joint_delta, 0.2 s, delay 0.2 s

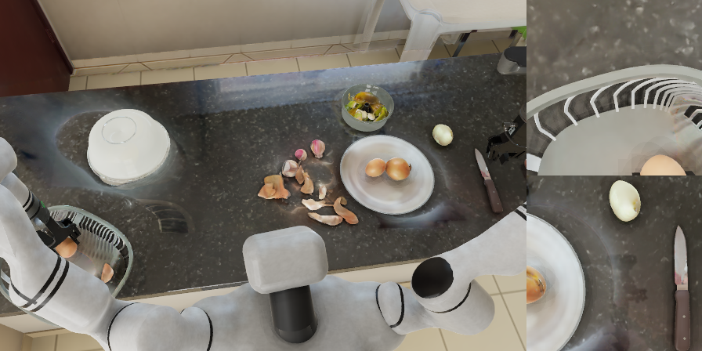R joints 65 21 -142 -45 -64 -111 171, 273 -478 163, 0 -1 -100, -12 -99 1, 20. L joints 70 21 55 83 23 62 -196, 256 450 30, 0 0 -100, 64 -76 0, 40. Camera -137 69 883, 52 -7 -85, -13 -99 0

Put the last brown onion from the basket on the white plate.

R500500500500500500500501 L402462506422537649477460
